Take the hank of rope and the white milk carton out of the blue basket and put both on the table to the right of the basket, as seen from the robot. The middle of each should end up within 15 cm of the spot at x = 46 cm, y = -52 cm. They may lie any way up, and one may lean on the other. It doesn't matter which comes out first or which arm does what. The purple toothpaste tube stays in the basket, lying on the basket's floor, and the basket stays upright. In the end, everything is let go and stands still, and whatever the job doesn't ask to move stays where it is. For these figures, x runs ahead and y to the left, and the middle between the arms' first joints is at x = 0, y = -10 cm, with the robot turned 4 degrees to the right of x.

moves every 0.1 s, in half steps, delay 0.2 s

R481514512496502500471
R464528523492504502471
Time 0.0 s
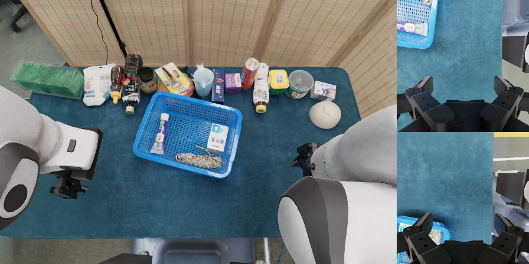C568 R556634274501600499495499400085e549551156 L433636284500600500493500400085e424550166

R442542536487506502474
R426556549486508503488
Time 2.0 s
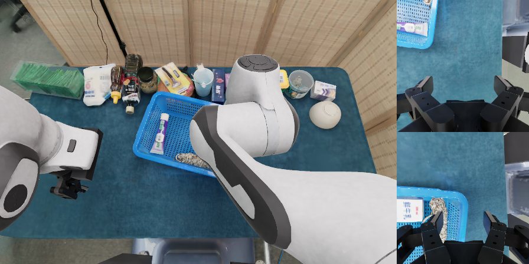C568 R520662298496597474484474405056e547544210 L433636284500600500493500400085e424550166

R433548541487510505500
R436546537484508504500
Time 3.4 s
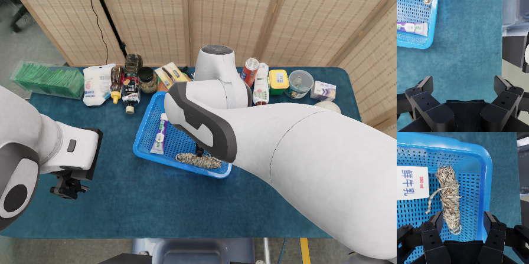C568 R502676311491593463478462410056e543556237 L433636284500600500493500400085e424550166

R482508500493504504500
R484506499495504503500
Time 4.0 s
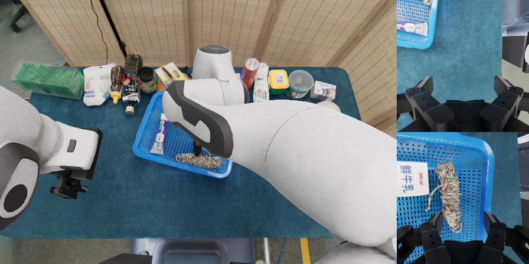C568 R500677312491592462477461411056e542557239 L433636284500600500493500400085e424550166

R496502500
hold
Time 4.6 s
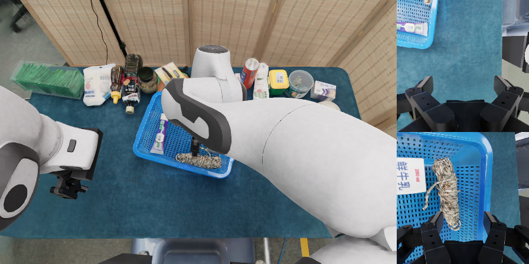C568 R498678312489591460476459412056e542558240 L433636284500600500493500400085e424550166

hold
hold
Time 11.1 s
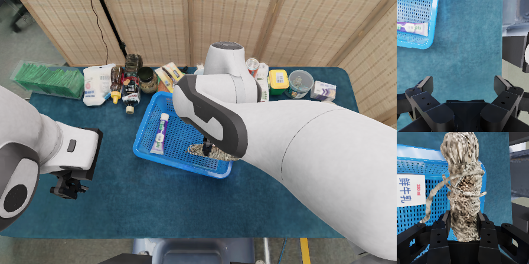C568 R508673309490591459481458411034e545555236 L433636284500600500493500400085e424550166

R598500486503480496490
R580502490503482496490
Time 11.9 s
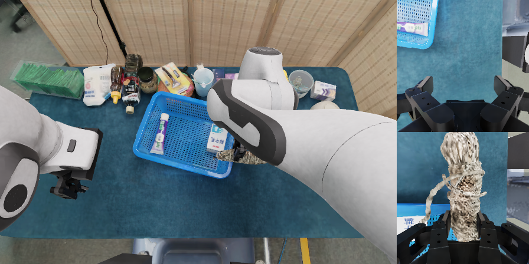C568 R530673304493591458489458410034e549551230 L433636284500600500493500400085e424550166

R601504491503480496490
R582504494503484496490
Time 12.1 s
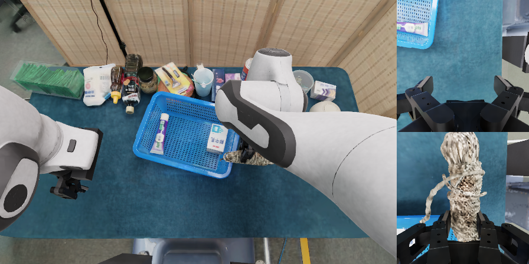C568 R535673303494591458491458410034e550551229 L433636284500600500493500400085e424550166

R584508493503482496490
R588514493504482495490
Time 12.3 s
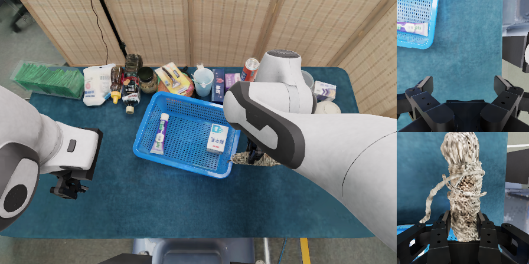C568 R541673302495591458493458410033e552550228 L433636284500600500493500400085e424550166

R597518491504478495490
R579516496504482495490
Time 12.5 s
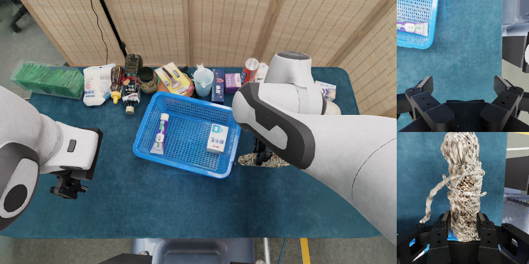C568 R547674301496590457495457410033e553550228 L433636284500600500493500400085e424550166

R580522495504482495490
R583528496504480495490
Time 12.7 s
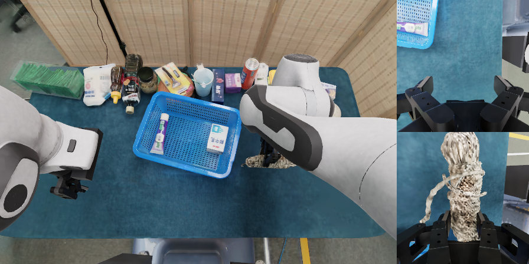C568 R553675300497590458498457410033e554550227 L433636284500600500493500400085e424550166

R594534495504478495490
R575528497503482496490
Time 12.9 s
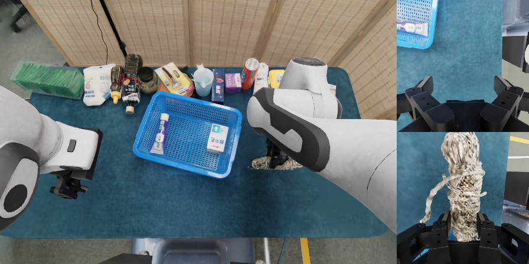C568 R557676299498591458499458409033e555550227 L433636284500600500493500400085e424550166

R575538497503482496490
R577550501503480496490
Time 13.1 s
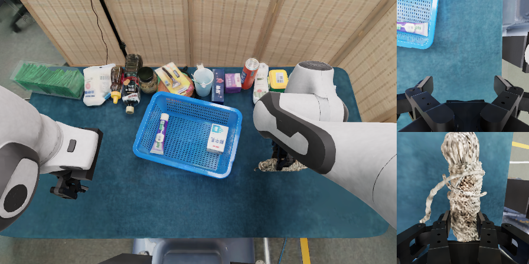C568 R563678298499591458502458409033e556550227 L433636284500600500493500400085e424550166

R584564502503476496490
R569556503500480496490
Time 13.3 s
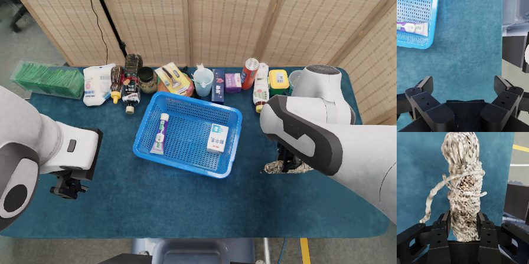C568 R568680297500591459504459409033e557550227 L433636284500600500493500400085e424550166

R567566504498480496490
R566572506500480496490
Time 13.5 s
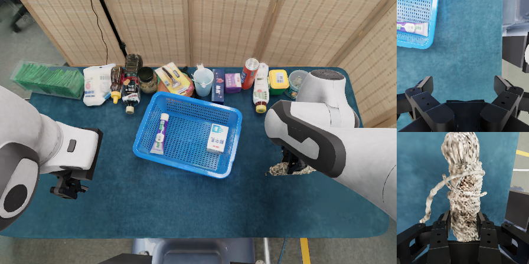C568 R572683296501591459507459409033e558551228 L433636284500600500493500400085e424550166

R567576508501478497490
R560568507501480497490
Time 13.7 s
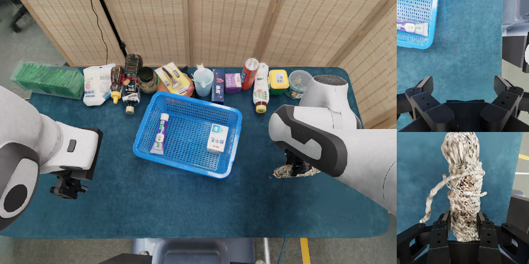C568 R576687295502591459508459409033e559552230 L433636284500600500493500400085e424550166

R551564507499482498490
R543556509500484496490
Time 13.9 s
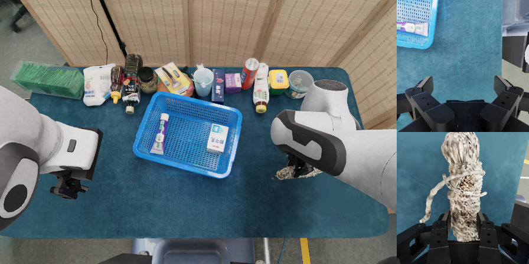C568 R580691295504591460511459409033e560553233 L433636284500600500493500400085e424550166

R536550513500484496490
R532544515500484496490
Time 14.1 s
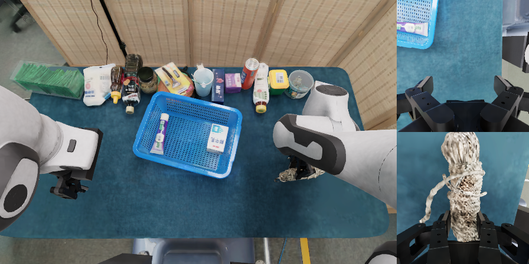C568 R582695294504591459513459410033e561555235 L433636284500600500493500400085e424550166

R530540514501486497490
R530536514501488497490
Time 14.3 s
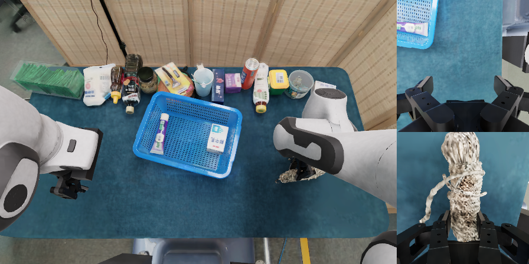C568 R584698294505591459514459410033e562556236 L433636284500600500493500400085e424550166

R528534515501488497490
R526534516500488496490
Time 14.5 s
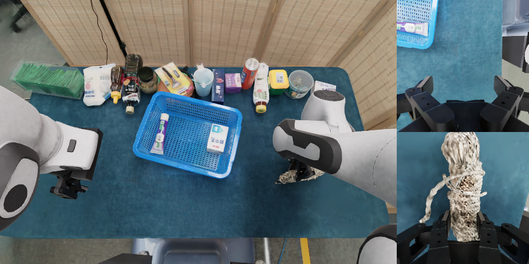C568 R584700294505591459514459410033e563557238 L433636284500600500493500400085e424550166

R526534516500488496490
R523532515500488496490
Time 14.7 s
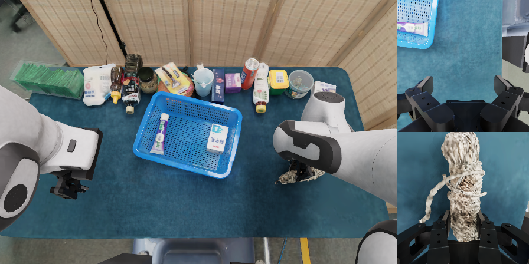C568 R585701293505591460515459410033e563557238 L433636284500600500493500400085e424550166

R523528518500490496490
R523522518500490496490
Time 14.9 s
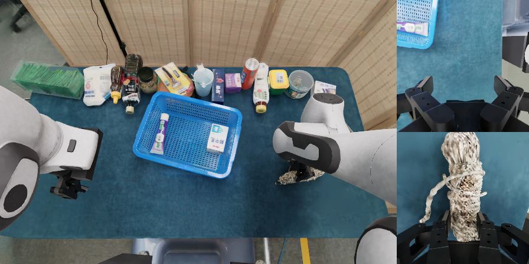C568 R585702293505591460515459410033e563558239 L433636284500600500493500400085e424550166

R523518518500490496523
R523516518500490496523
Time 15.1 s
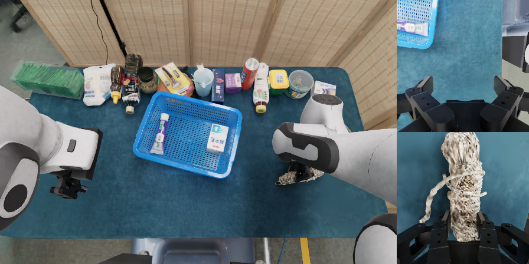C568 R585703293505591459515459410033e563558240 L433636284500600500493500400085e424550166

R523514519500490496523
R523514519500490496515
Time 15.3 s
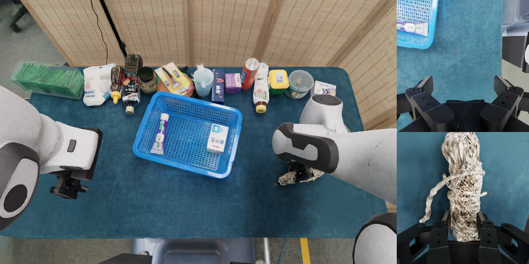C568 R585704293505591459515459410037e563558240 L433636284500600500493500400085e424550166

R518514518501492497500
R512514514499494498500
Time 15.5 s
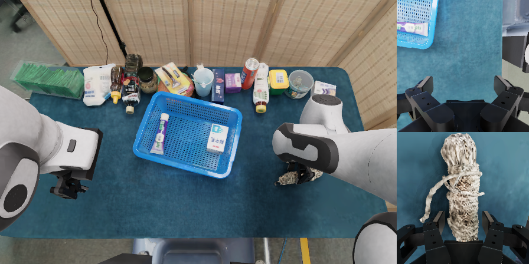C568 R586704293506591460516459410054e563558240 L433636284500600500493500400085e424550166

R505510509
R500504504
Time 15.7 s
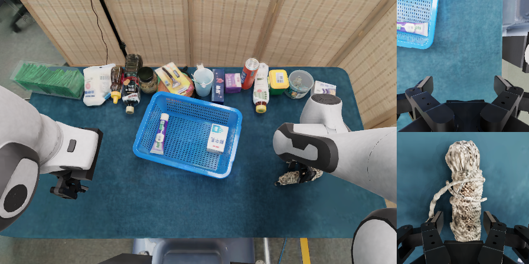C568 R587705295508591460517459410056e564559241 L433636284500600500493500400085e424550166

hold
R497494499
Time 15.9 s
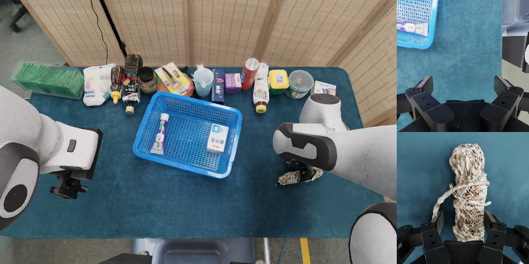C568 R588706295508591460518459411056e564560242 L433636284500600500493500400085e424550166

R496494497
R498494496
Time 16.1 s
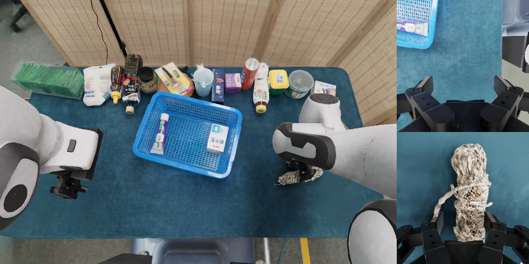C568 R588706296508591460518459411056e564561243 L433636284500600500493500400085e424550166

R498494496
R500494496
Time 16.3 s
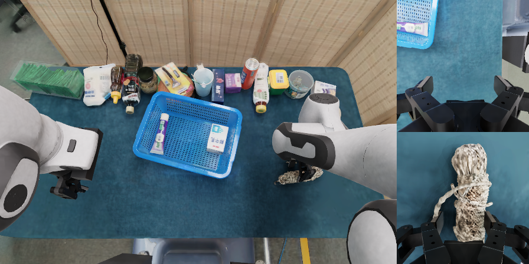C568 R588706296509591460518459411056e564561243 L433636284500600500493500400085e424550166

R500494496
R500494496
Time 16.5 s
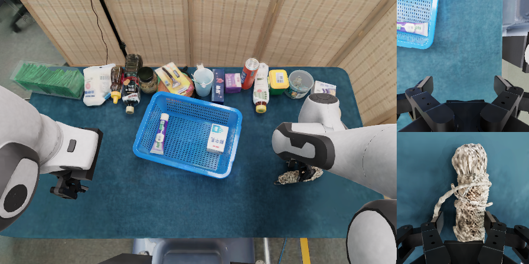C568 R588706296509591460518459411056e564561243 L433636284500600500493500400085e424550166

R498494496
R498494496
R498494496
R498496496
R498498496
R498500496
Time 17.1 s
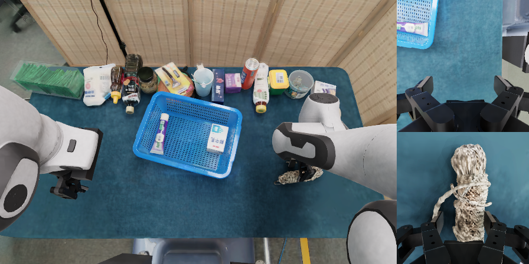C568 R588706296509591460518459411056e564560243 L433636284500600500493500400085e424550166

R498500496
R498500496
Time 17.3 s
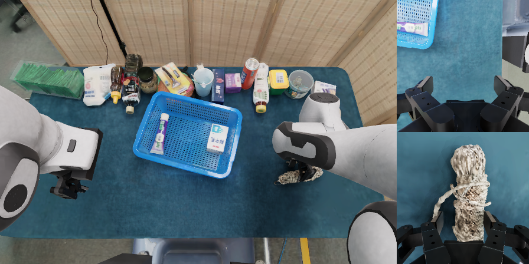C568 R588705296509591459518459411056e564560242 L433636284500600500493500400085e424550166

R498500496
R498500496
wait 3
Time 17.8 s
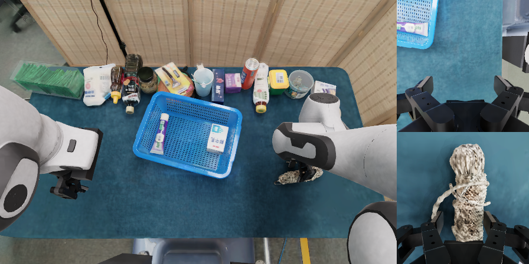C568 R588705295509591459518458411056e564560242 L433636284500600500493500400085e424550166

hold
hold
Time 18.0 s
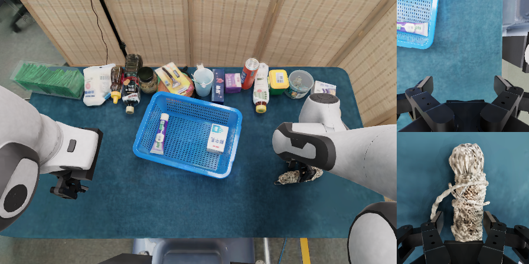C568 R588705295509591459518458411056e564560242 L433636284500600500493500400085e424550166

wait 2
R498478501
R498452501
R482418509501492502529
R465392516502482504529
R433386528505468504527
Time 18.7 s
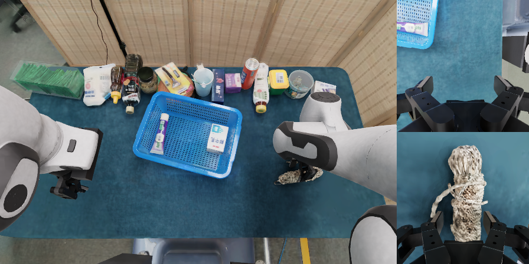C568 R588703296509591459518458411057e563559241 L433636284500600500493500400085e424550166

R410392535505458504515
R404414536504456503500
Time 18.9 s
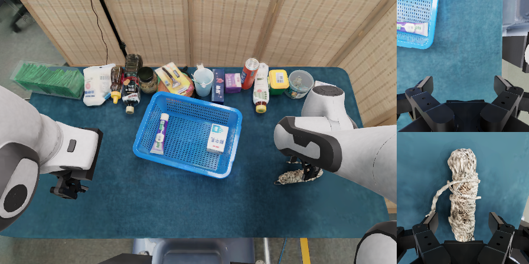C568 R586695297510591460522459412075e562556237 L433636284500600500493500400085e424550166

R407436534502456504500
R427456529501462502500
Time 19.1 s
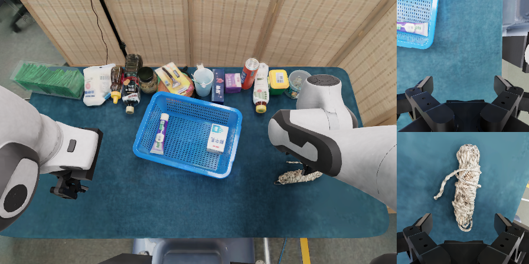C568 R579687300513592463532461414085e559553232 L433636284500600500493500400085e424550166

R434468529498462501500
R439472534498462501500
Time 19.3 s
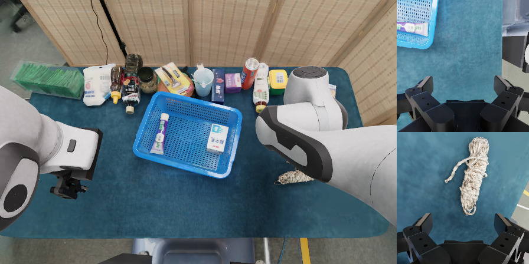C568 R571681303516593466541463417085e556551229 L433636284500600500493500400085e424550166

R440474537500464500500
R433476545500464500500
